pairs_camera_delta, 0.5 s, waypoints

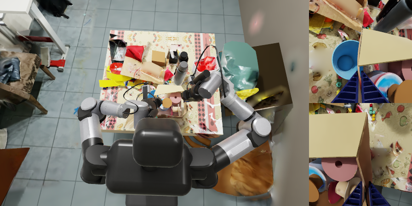R 185 -12 1039, -26 19 95, 97 5 25, 13. L 4 -25 1055, 23 -33 91, 95 -11 -28, 7. Camera 1206, 1 -31 -95

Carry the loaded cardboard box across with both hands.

R: position x=+87 y=+13 z=+19 rotation rx=+0.3 ry=+0.2 rz=+0.8 grip=-13 | L: position x=+85 y=+16 z=+18 rotation rx=+0.2 ry=-0.4 rz=+0.4 grip=-7
